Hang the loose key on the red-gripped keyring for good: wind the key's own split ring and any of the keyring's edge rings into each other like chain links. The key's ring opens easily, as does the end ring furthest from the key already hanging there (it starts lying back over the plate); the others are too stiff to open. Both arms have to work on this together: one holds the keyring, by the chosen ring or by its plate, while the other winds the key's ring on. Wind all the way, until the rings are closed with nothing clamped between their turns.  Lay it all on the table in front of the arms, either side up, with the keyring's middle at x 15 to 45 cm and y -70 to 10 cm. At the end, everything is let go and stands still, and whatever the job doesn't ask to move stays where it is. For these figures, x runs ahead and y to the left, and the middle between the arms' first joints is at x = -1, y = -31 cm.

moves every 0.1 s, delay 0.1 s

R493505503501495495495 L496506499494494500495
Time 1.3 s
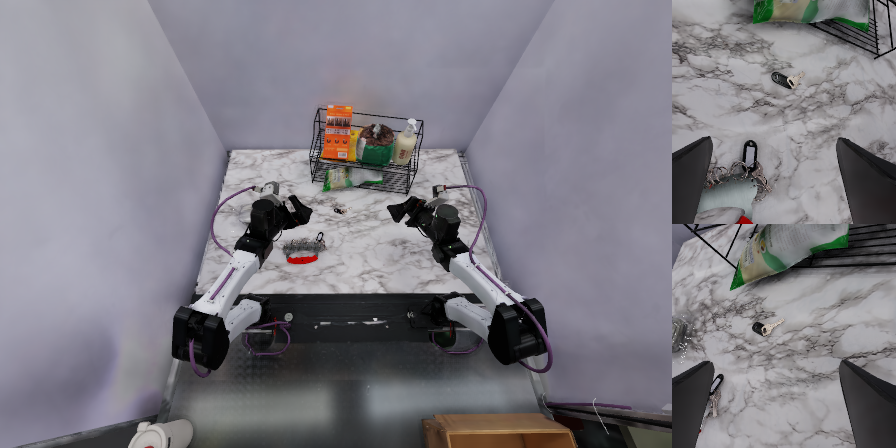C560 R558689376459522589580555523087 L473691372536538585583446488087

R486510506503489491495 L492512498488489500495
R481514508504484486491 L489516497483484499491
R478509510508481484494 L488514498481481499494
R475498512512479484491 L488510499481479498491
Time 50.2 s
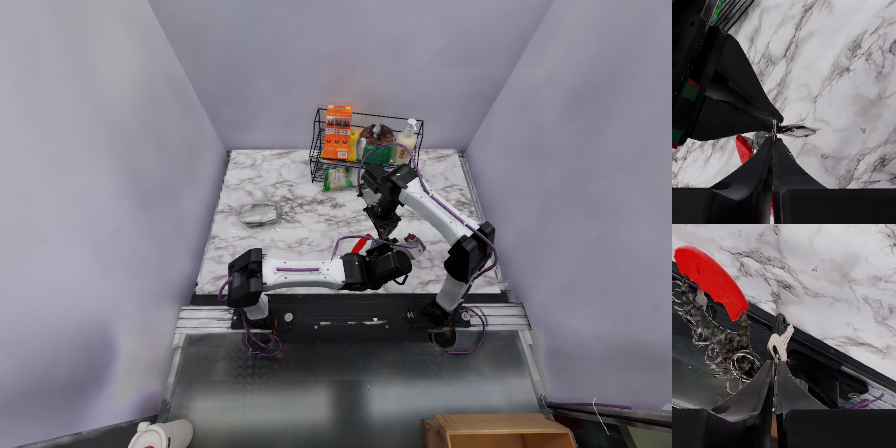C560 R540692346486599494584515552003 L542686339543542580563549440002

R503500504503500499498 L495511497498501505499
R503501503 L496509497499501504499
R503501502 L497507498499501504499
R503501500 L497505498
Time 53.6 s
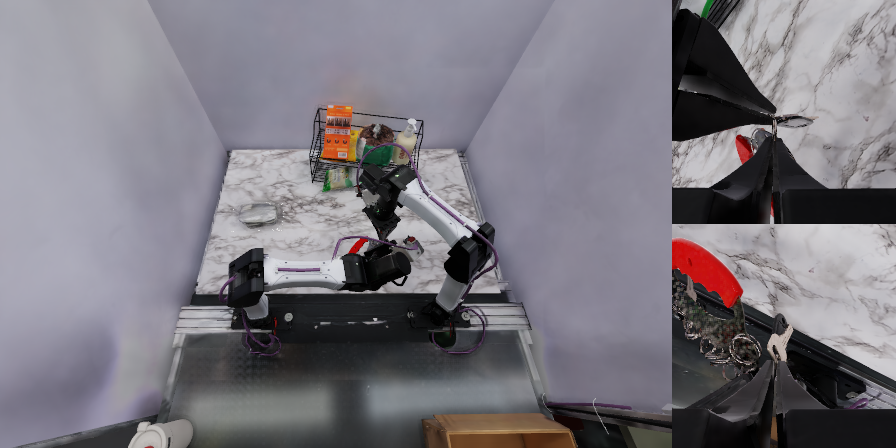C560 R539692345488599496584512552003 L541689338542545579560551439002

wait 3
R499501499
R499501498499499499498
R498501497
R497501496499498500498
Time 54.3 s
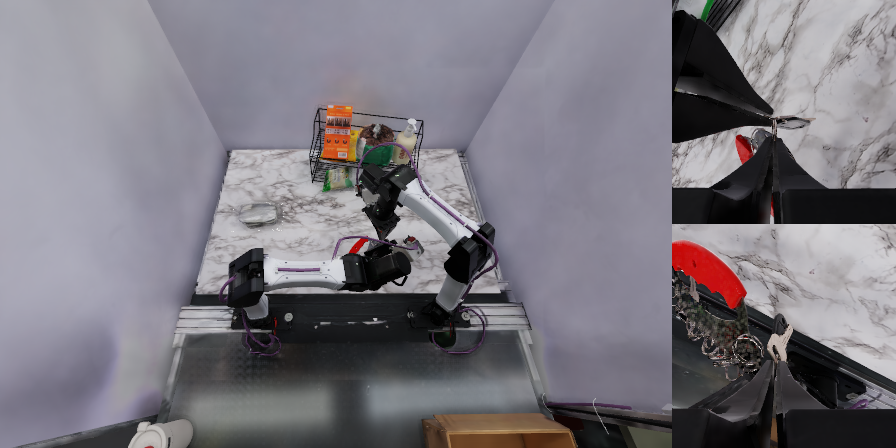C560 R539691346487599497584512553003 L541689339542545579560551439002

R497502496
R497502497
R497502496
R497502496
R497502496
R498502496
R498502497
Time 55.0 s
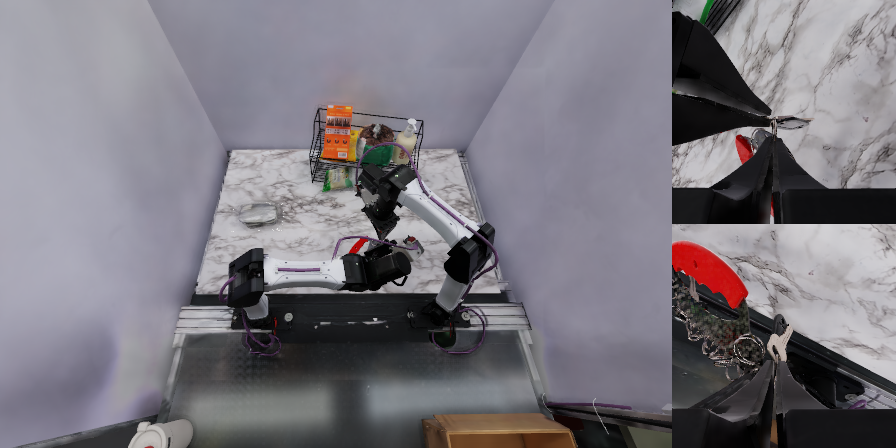C560 R539691346488599498584512553003 L541689338542545579560551439002

R498502497
R498502497
R498502497
R498502497
R498502497
R498502497
R499502498
R499501498
R499501498
R499501498
R499501498
R499501498
R499501498
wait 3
R498499500
R496499502 L501498501
R495498503 L501498501
R494497504 L501498501
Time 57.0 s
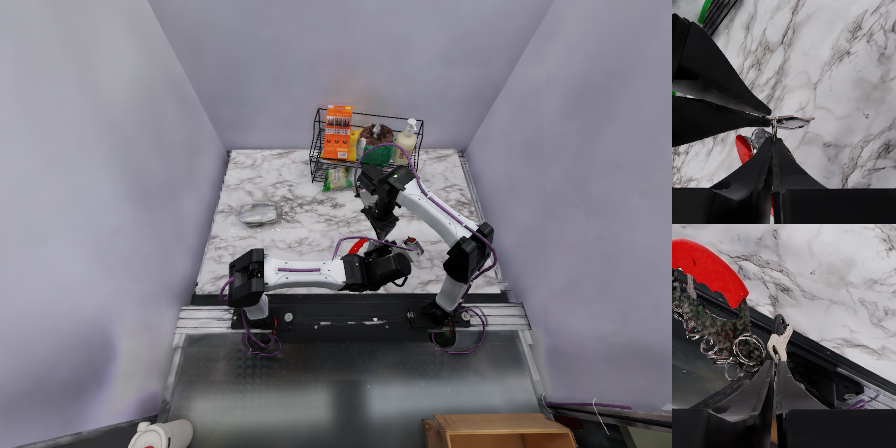C560 R538692345488599496583512554003 L541689338542546578560551438002

R494493505 L500498501
R493489507
R493489507503500501498
R495490506503500502498
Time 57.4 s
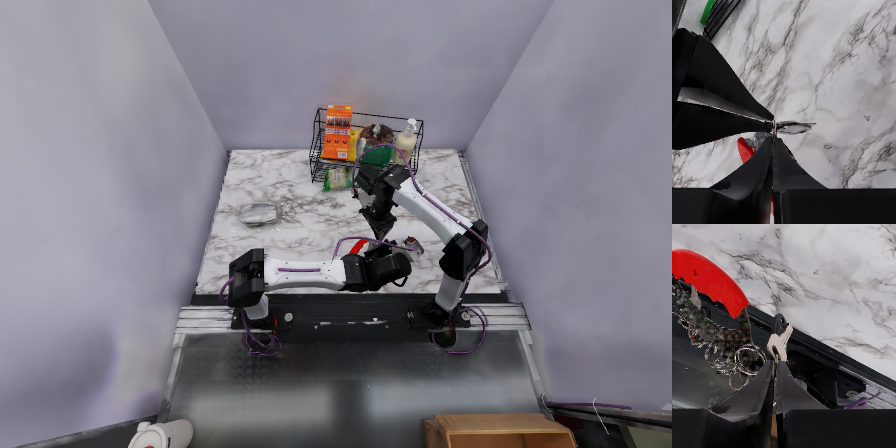C560 R537693346489599493583513554003 L540689338541545579560552439002

R496490505504500502498
R496490505504500502498
R496490505504500502498
R496490505504501502498
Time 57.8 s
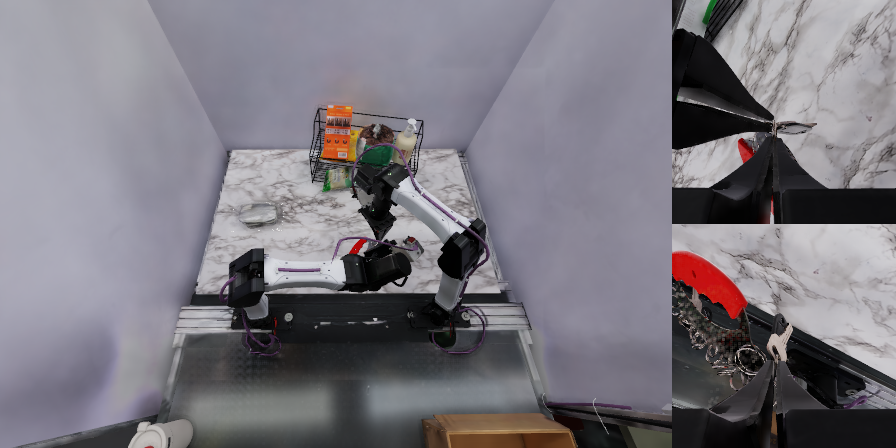C560 R537693346490599493583512554003 L540689339541544580560552440002

R496491504504500502498
R497494503503500502498
R498496502 L502502498
R498497501 L502503497
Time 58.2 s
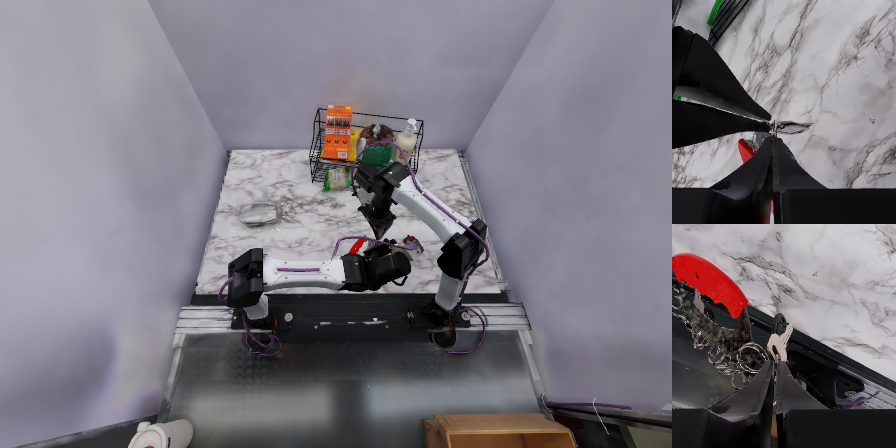C560 R537691347489599494583512554003 L540688339541543580561552441002

R499497500 L502503497
R499497500 L502504497
R499497500 L502503497
R499497500 L502503498
R499497500 L502503498
R499497500 L502503498
R499498500 L501504498
R499498500 L502504497
R499498500 L502504497
L502504497
L501504497
L502504497
L502504497
L502504497
L502504498
L501504497
R502500498 L501504497
R504501497 L502504497
R506503496 L502505497
R507507494 L502507497
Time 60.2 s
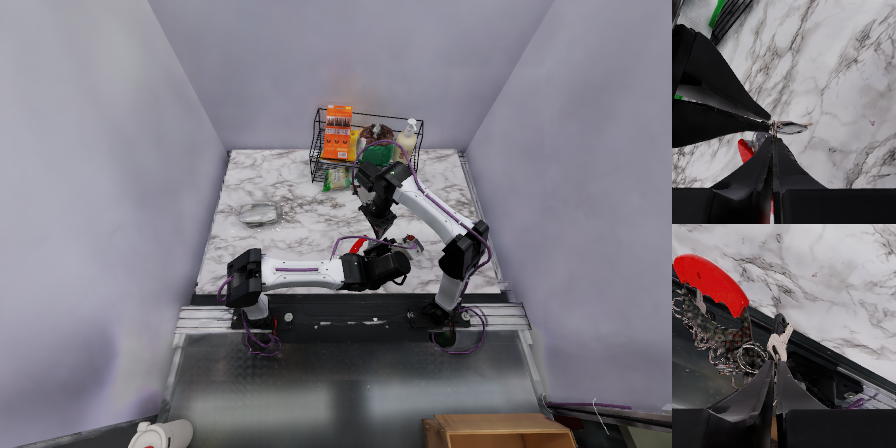C560 R537689347487599498583512554003 L540686339542542580562551441002

R508510493 L501510497
R509512492497501498498 L501510498
R508511493496501497498 L500510498
R507511494495500497498 L500509498
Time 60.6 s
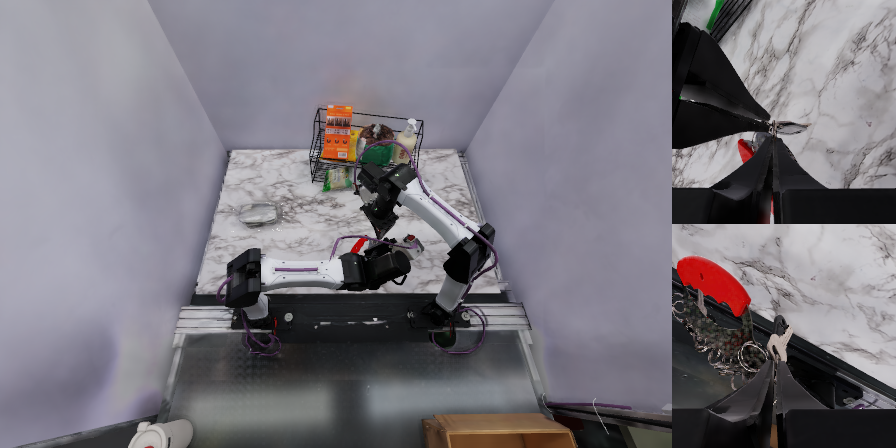C560 R538689346485599500583512555003 L541686339543543579561550439002

R506511494495500496498 L499509499
R506511494495501496498 L499509499
R506511494495501496498 L499509499
R506510495495501497498 L499508499
R505508496496500497498 L498506500
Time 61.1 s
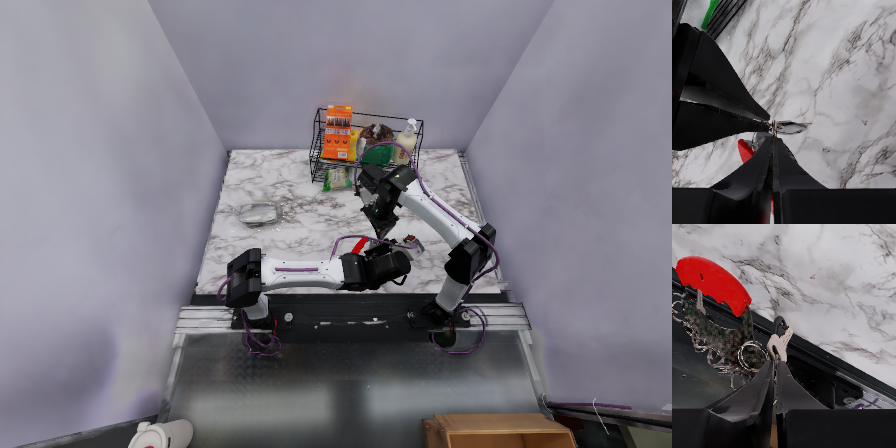C560 R538691346487599499583512555003 L541687338544544578561550438002

R504506496496500498498 L497505501
R504506496496500498498 L497504501
R504506496496500498498 L497505501
R504506497496500498498 L497504501
R504505497497500498498 L496504502502498502499
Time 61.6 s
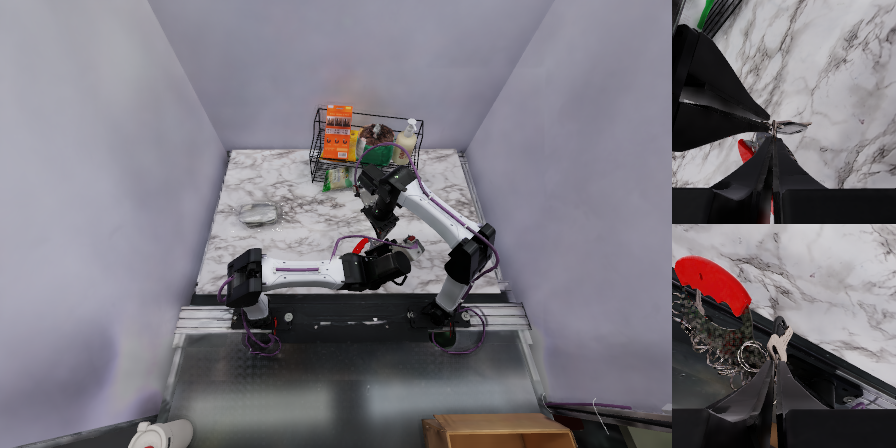C560 R538691345487599499583512555003 L541687338544545578561549438002

R503505497497500498498 L496504502502498502499
R503505497497500498498 L496504502502498502499
R503504497497500498498 L496503502502498502499
R503504498497500499498 L496503502502498502499
R503504498497500499498 L496503502502498502499
R502504498 L496503502502498502499
R502504498 L496503502502498502499
R501503499 L496503502502498502499
R501503500 L496502502502498502499
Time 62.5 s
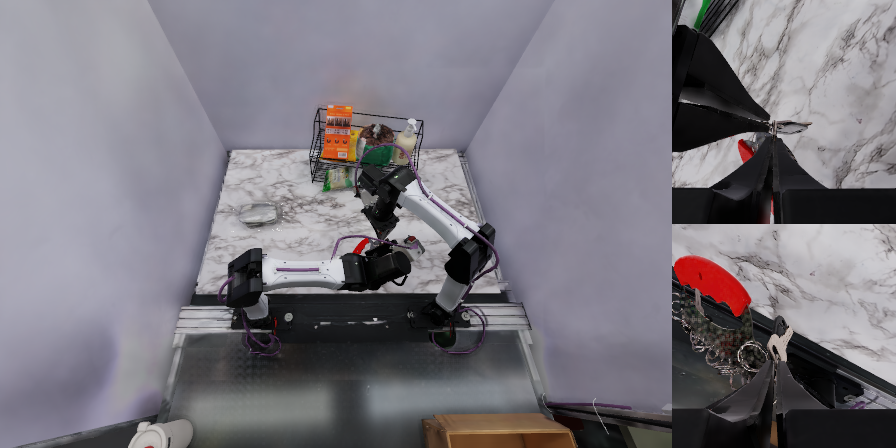C560 R539692345487599497583512554003 L542688338544545577560549437002

R500502500 L496502503502498502499
L496501503502498502499
L496501502
L496501502
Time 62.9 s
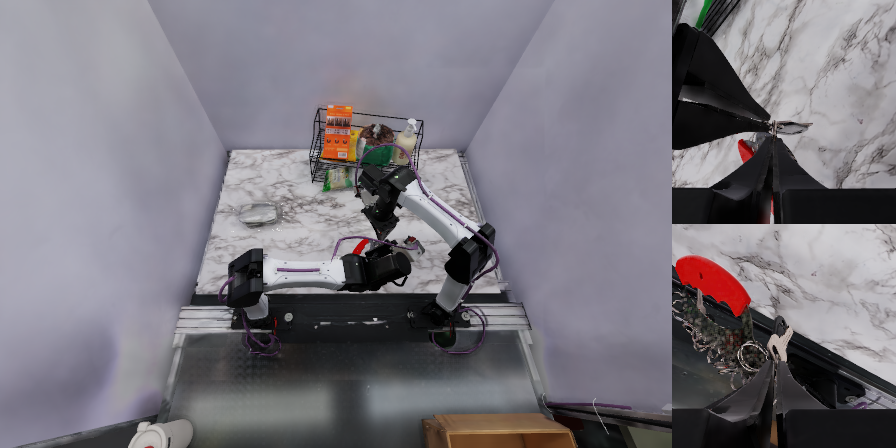C560 R538692345486599497583513554003 L541688338543544578561550438002

L497501502
R502501499 L497501502
R502501499 L498500501
R502500499 L498500501
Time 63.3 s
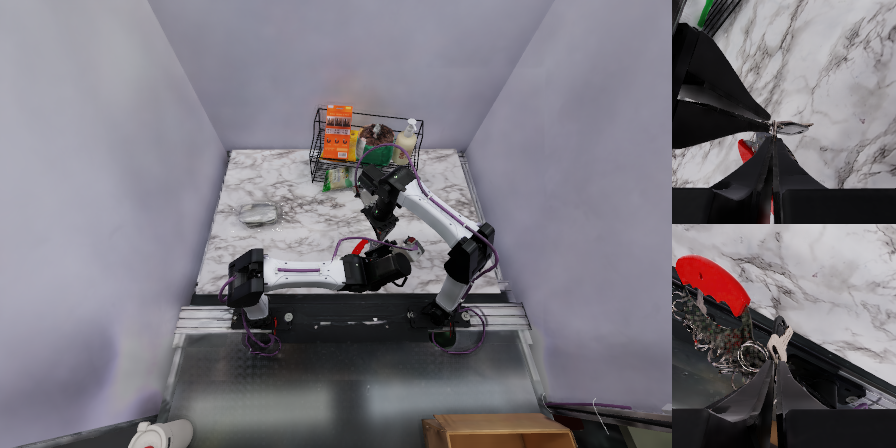C560 R538692345486599497583513554003 L541689338543544579561550439002

R502500499 L498500501
R502498501 L498500501
R502496503 L498500501
R504495504 L498499501
R505493505 L498499501
R505493505 L498498501
R505493505 L499498501
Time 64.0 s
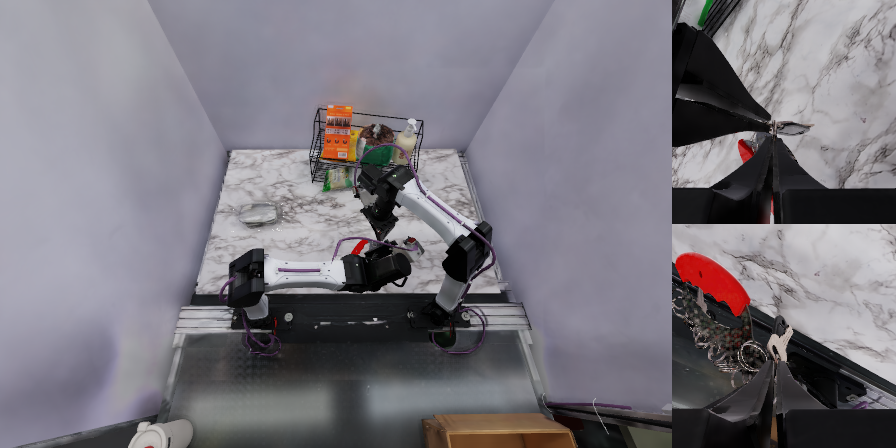C560 R538692345486599494583515554003 L541689338542544579561551439002

R505493504503500498498
R506494504503500498498
R506494504503501498498
R506494504503501498498
R506494504503501498498
R505495503502500498498
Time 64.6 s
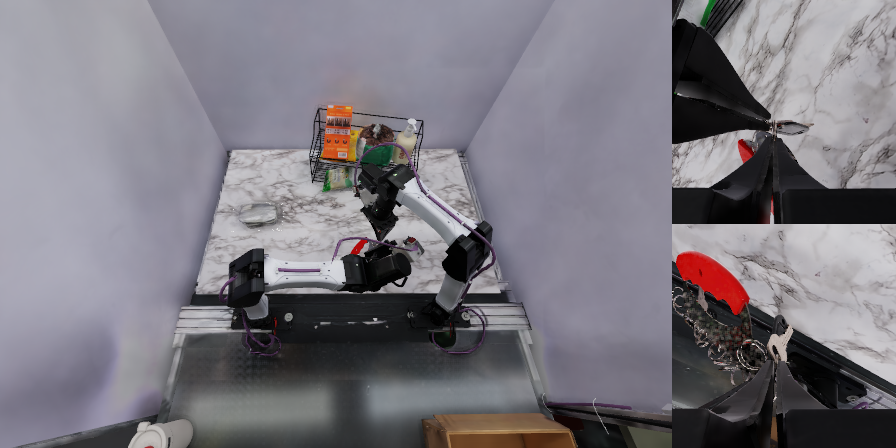C560 R538691346486599495583515554003 L541689338542544579561551440002

R504497503502500498498
R503499502
R502501503
R501503506503501499498 L502499498
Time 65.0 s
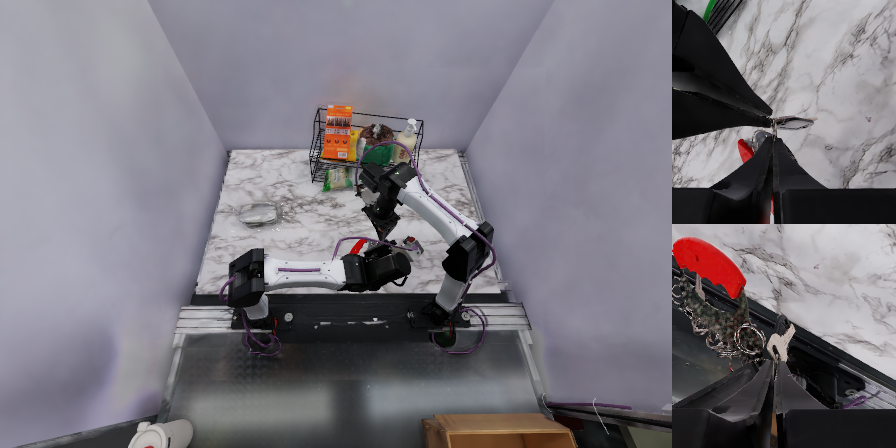C560 R539690345487599494583515554003 L540689339541545579561552439002

R500503506503501499498 L502498498
R500503506503500499498 L502498498
R500503506503500499498 L501498498
R500503506503500499498 L501498499
R501503506503500499498 L501498499
R501502504 L501498499
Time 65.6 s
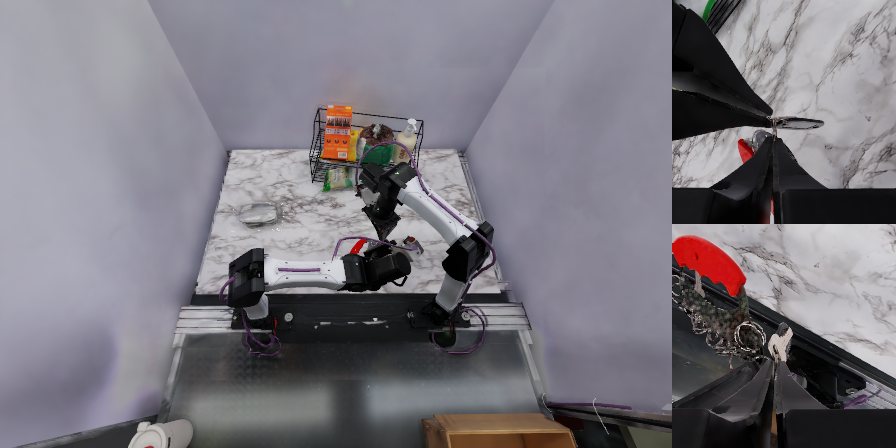C560 R539690345487599493583515554003 L540689339541545579560552439002

R500502504 L501498499
R500502503 L501498499
R500502502 L501498499
L501498499
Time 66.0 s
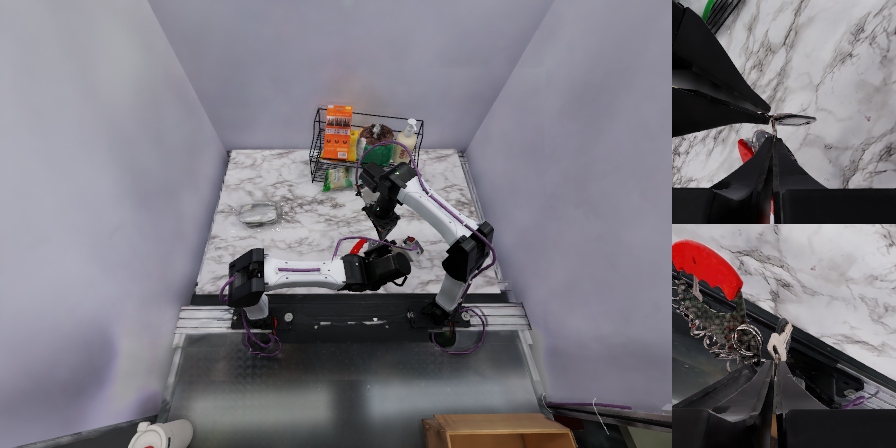C560 R539690346487599495583513554003 L540689339542545579560552439002

L501498499
L501498499
L501498499
L501498499
R501500499503500504498 L501498499
R501499499507500507498
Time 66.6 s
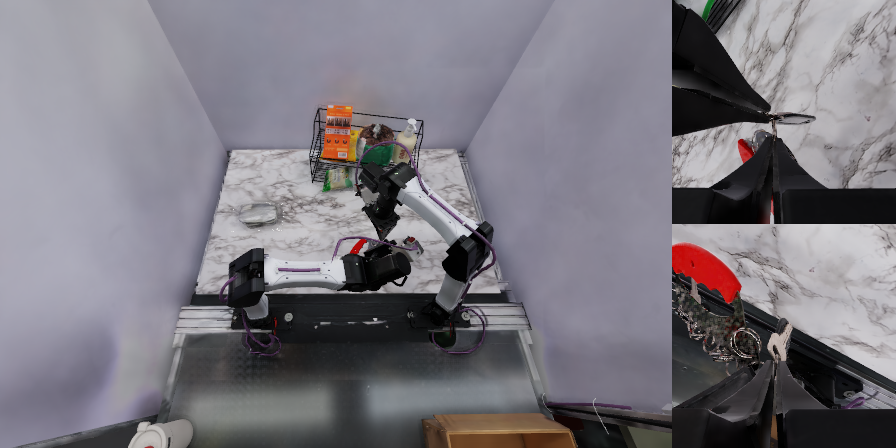C560 R539691346488599495583513554003 L540689339542545579560551439002

R501497498510500511498
R500490500513500514498 L500498501
R498489501511500512498 L499498501
R498491500506500508498 L499498501
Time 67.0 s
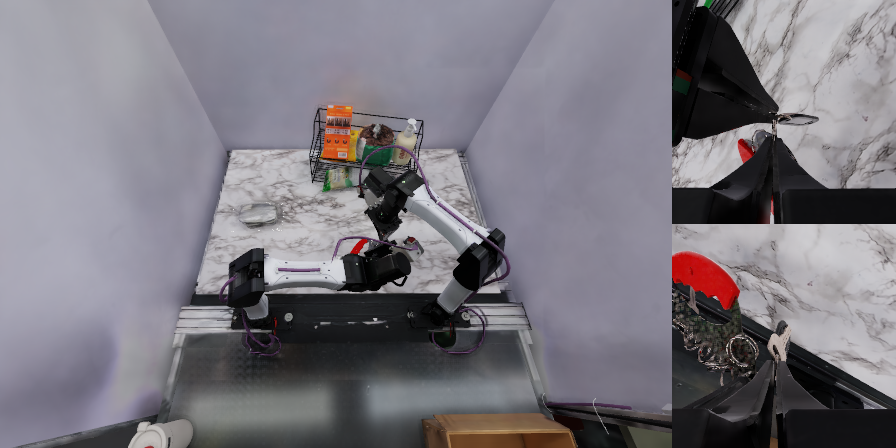C560 R540691345479598507582514555003 L541689338543545578560551438002

R497495500502500504498 L499499501
R498498500 L498499501
R498498500 L498499501
R498498500 L498499501
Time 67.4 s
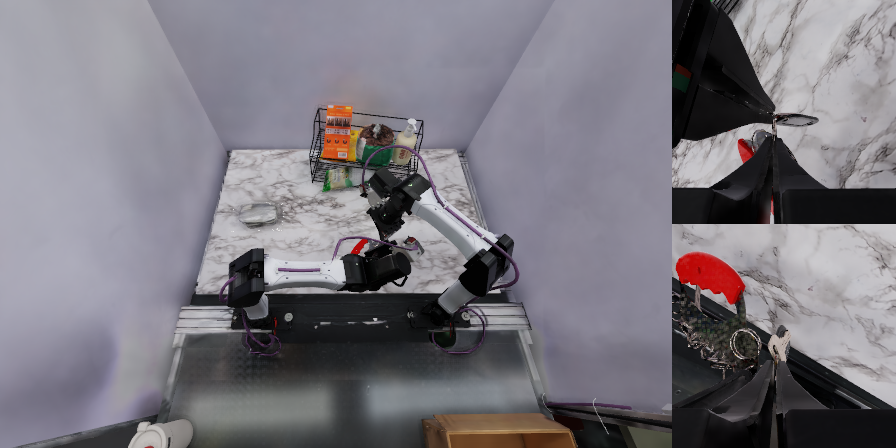C560 R540691345478597508582514555003 L541689338543545578560551438002

R498498500 L498499501
R499498500 L499499501
hold
hold
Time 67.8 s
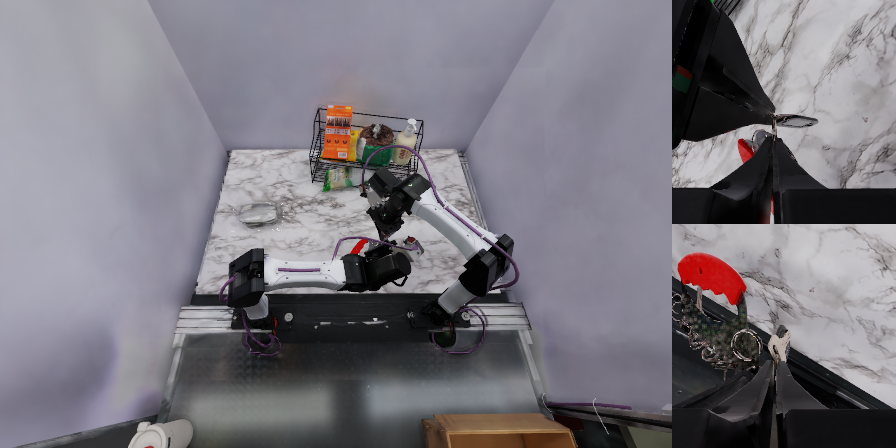C560 R540691345477597508582515556003 L541689338542545579560551439002

hold
R499499499
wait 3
R500499500
R500498501
hold
hold
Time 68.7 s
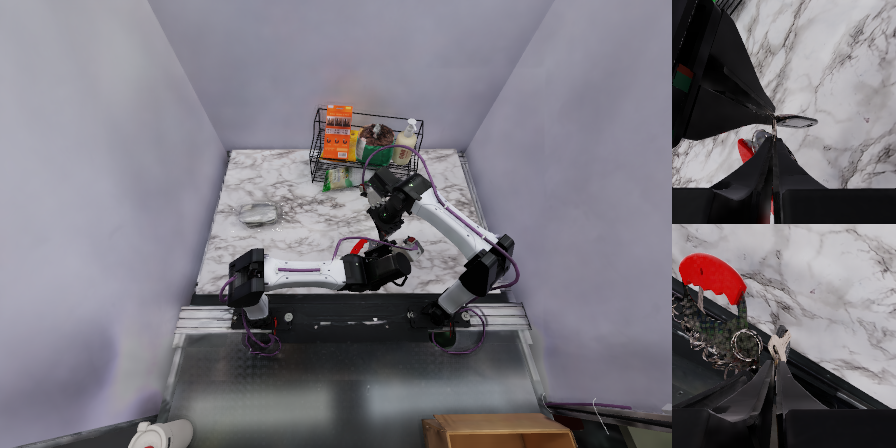C560 R540690345476597508582515555003 L541689339542544579561551439002

hold
hold
hold
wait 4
R500500502
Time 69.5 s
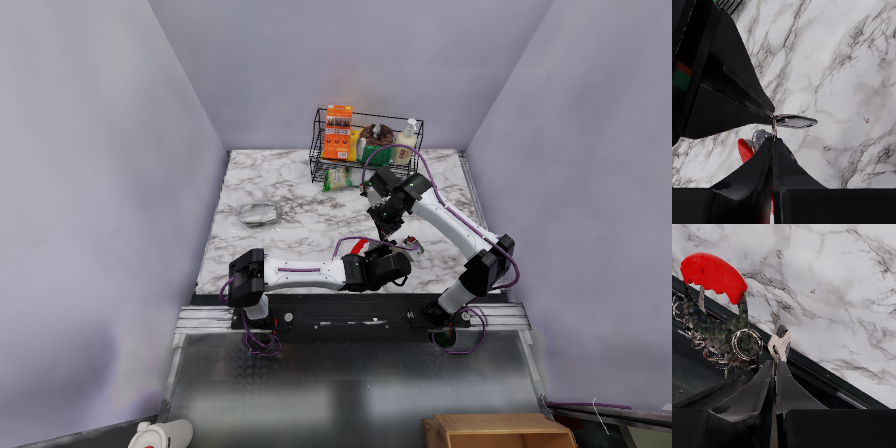C560 R539690345476597508581516556003 L541689339542544579561551439002

R501501502
R502502502
R502503502
R502503502
R502502502
R502502502
R501502502
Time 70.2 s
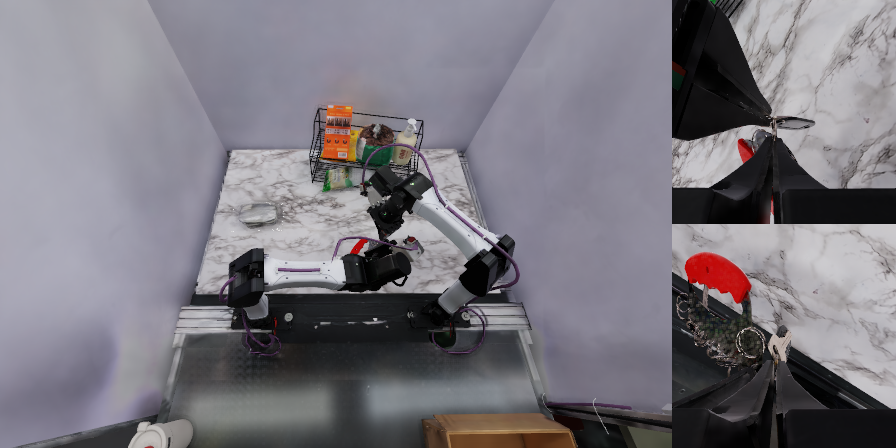C560 R539690345475597507581517556003 L541689339542544579561551439002

R501501502
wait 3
R499500500500499501498
R498500498
R497500497499499502498
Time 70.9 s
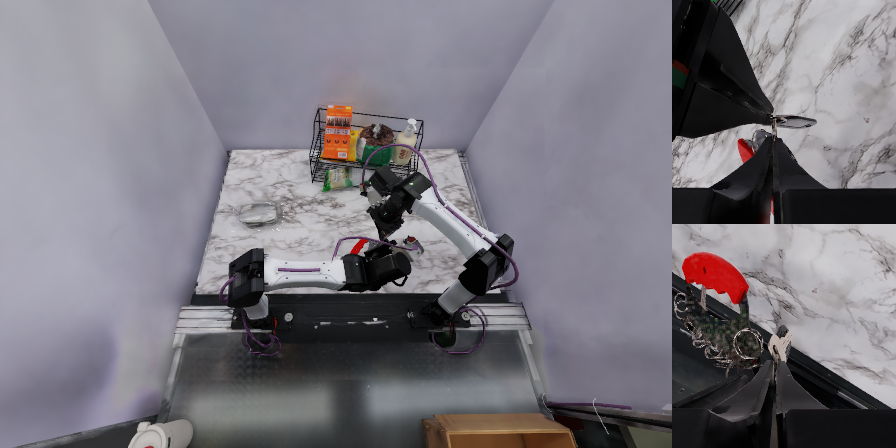C560 R539690345476597507581517556003 L541689339542544579561551439002

R496500497
R496500497
R496500497
R497500497
R497500498
R497500498
R498500498
R498500498
R498500498
R498500498
R498500499
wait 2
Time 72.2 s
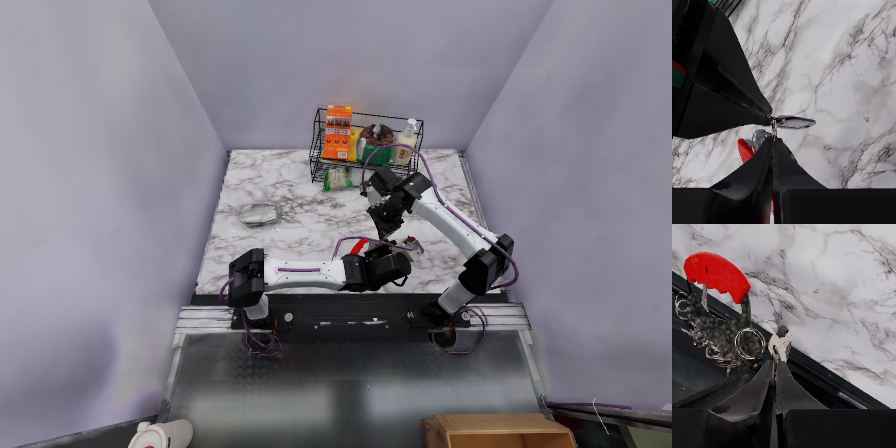C560 R539690345475597507581517556003 L541689338542545579560551439002

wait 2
R499501498499499500498
R499502497
R498502496
R498502496498498500498
R498501496
R498501496
R498501496
R498501496
R498501496
R498501496
R498501496
R498501496
R498501497
R499501497
R499501497
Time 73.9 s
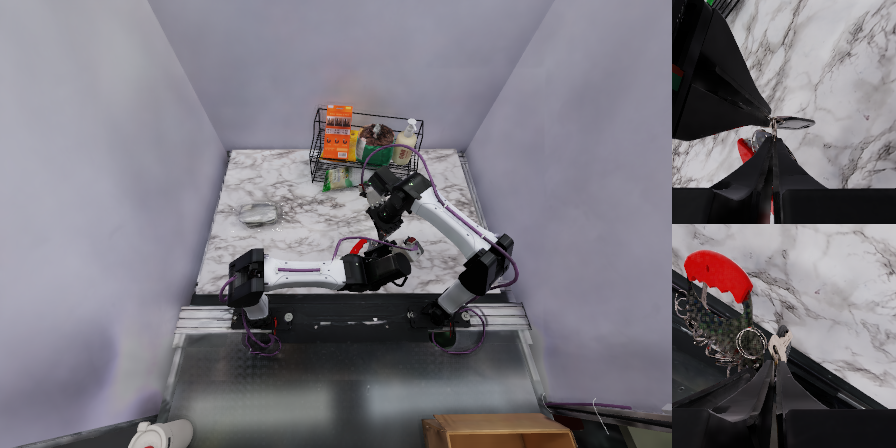C560 R539690345475597506580517557003 L540689338542545579560552439002

R499501497
R499501498
R499500498
R500500498 L501498501
L501498501
L501498501
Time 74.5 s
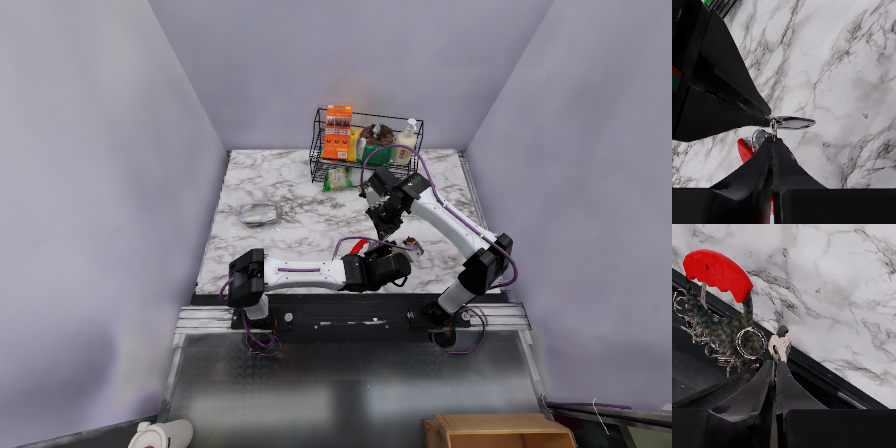C560 R539690345475597505580518557003 L540689338542546578559551438002

L501498501
L501498501
R498498501 L500498501
R496497502 L500498501
R495496503 L500498501
R494495504 L500498501
R494496505498500498498 L500498501
R493496505495500495498 L501498501
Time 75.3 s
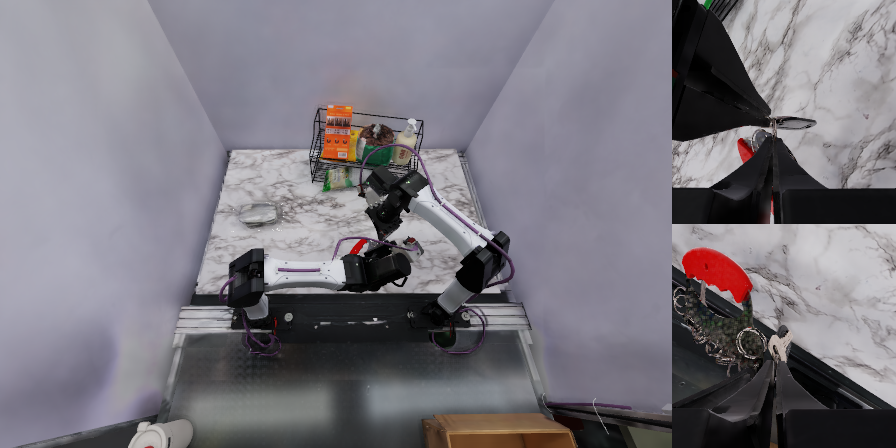C560 R538690345477597503580517557003 L540689338541545579560552439002

R493498505492500492498
R494499504491500490498 L502500499
R496497502494501494498 L503502498498502500499
R499495500498501497498 L501505497497503502499
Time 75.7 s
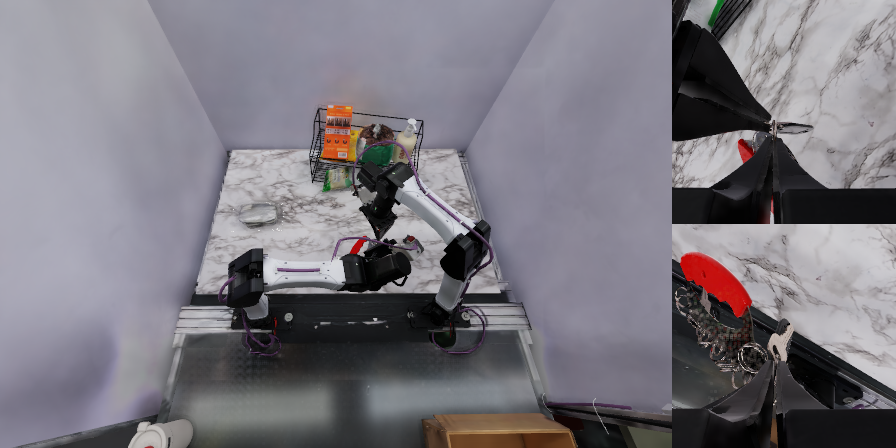C560 R537691347487599491582516556003 L540687339541542581563552441002

R499494500 L502506497497503502499
R498493501503501501498 L501505497498502502499
R497493502504501502498 L501505498498502502499
R497494503504501502498 L500505498
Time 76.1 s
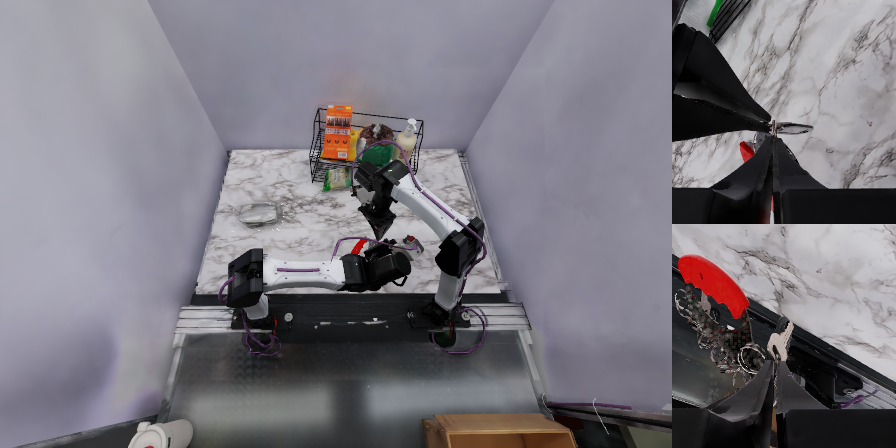C560 R537691346488599490582516556003 L540687339541543580562551441002

R497494503504501502498 L500505498
R497494502503502502498 L500505499
R497494502503502502498 L499504499
R498495501502502502498 L499504499
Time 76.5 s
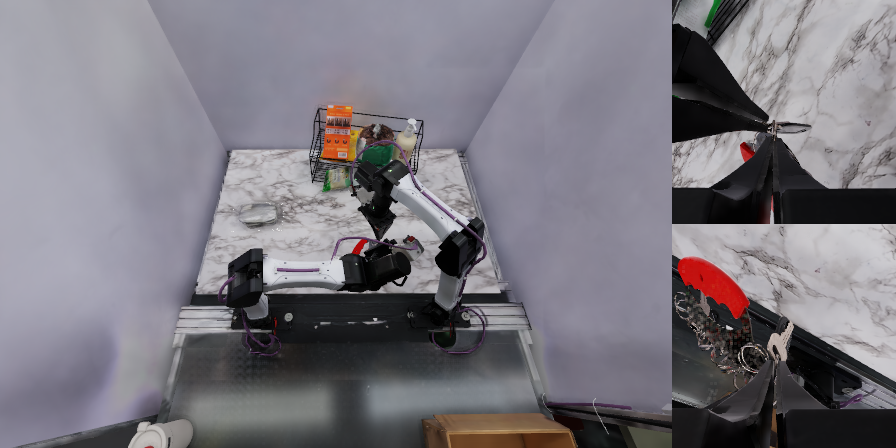C560 R536691346488599491582515555003 L541688338543544579561550438002

R501497503 L497502501
R501497503 L498502501
R501497503 L498502501
R501498502 L498501501
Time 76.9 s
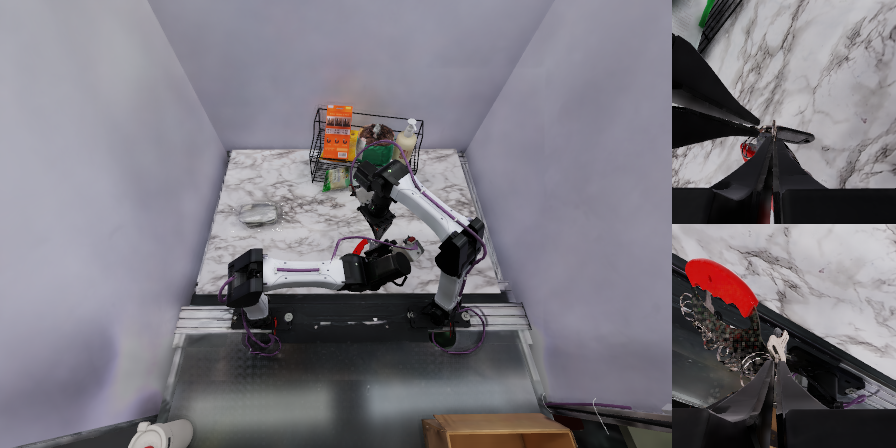C560 R536690346488599491582515555003 L541688338543544579561550438002

R501498502 L498501501
R501499503 L498501501
R501501503
R501502502
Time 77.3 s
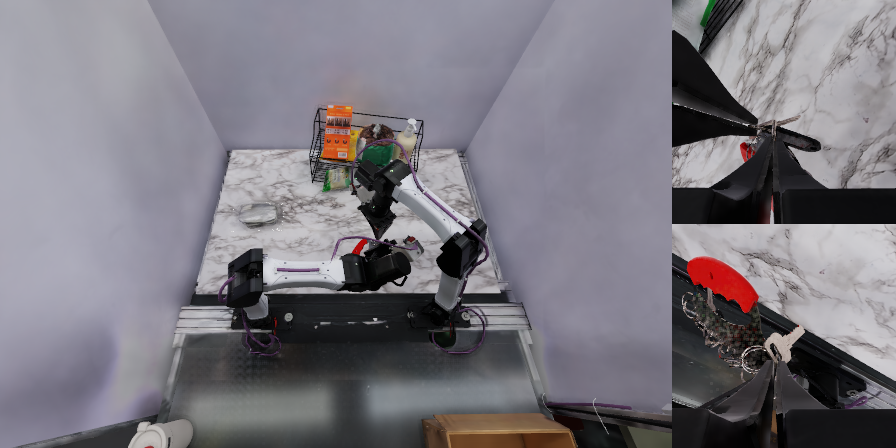C560 R536690346486599492582516555003 L541688338542544579561551439002

R501502502
R501502502
R501501502
R501502502
R502502501
R501501501
R505501504503501499498
R508501507506502498498
R508501506506502498498
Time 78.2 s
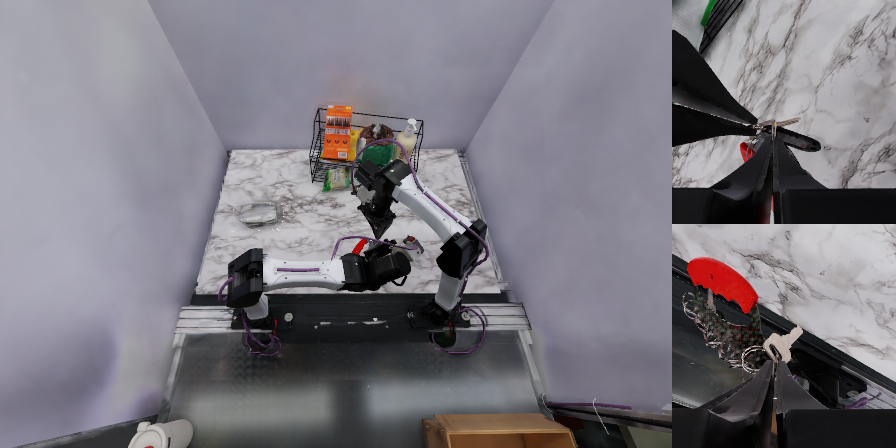C560 R536689347485599494582516554003 L540688338542545579561551439002

R512503504508502499498
R515506502509502499498
R517509501507502498498
R515508502508502498498 L499499501
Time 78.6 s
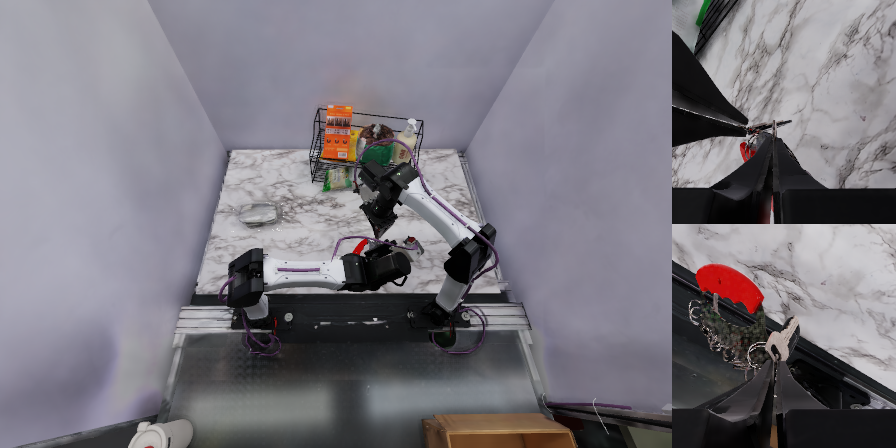C560 R536688346479598500582517554003 L541689338543546578560550438002

R515509502509502498498 L498498501
R514512503507502496498 L498498501
R512510503505501495498 L499498501
R509509504503501494498 L499498501
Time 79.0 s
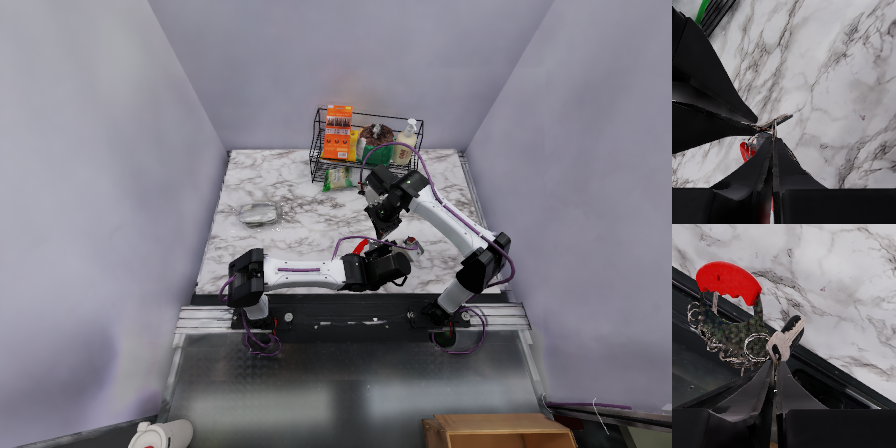C560 R537688345475596507582518554003 L541689338543546578560550438002

R509511504502501493498 L499497501
R511512504501501492498 L499498501
R512512503501501492498 L499498501
R513511503501501492498
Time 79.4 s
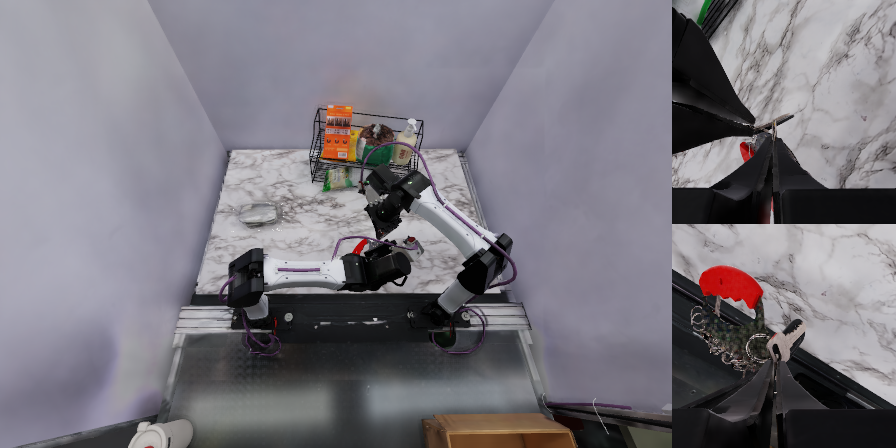C560 R537688345474596508582518554003 L541689338543545578560550438002

R512511503501500492498
R511509503501500492498
R510507501501500493498
R510507501500500493498
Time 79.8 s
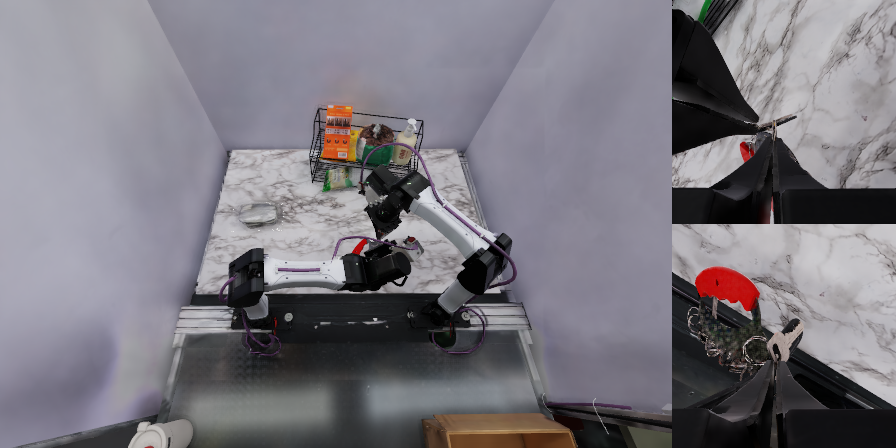C560 R537689346476597509583516553003 L541689338542545578560551438002

R508506499499500495498
R504502498
hold
hold
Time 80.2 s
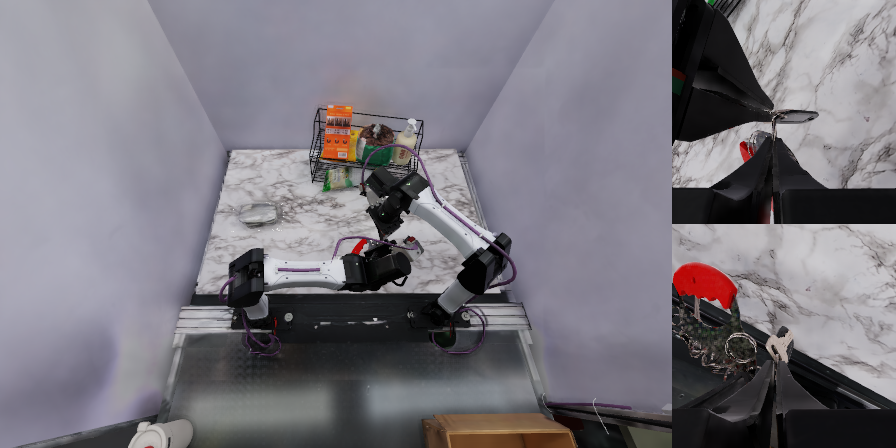C560 R540690346481598509584512553003 L540689339542545579561551439002

R498501500
R498501501
R498500501
R497499500
